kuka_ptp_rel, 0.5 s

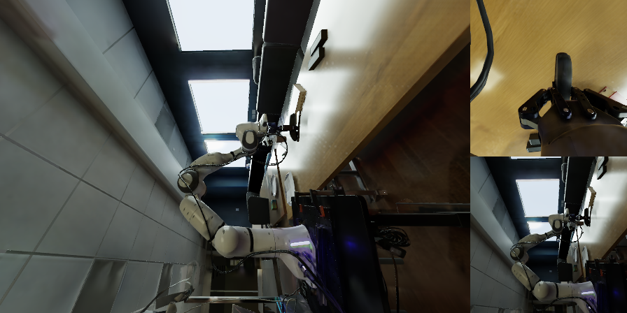R joints 21 39 -11 -115 12 153 20, 588 91 93, 0 -1 -100, 34 94 -1, 31. Camera 184 -760 414, 27 96 3, 0 3 -100

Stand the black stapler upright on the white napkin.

PTP_REL {A1 7.45, A2 -2.02, A3 -1.04, A4 -4.59, A5 0.90, A6 2.17, A7 10.94}
GRIP(0.0)
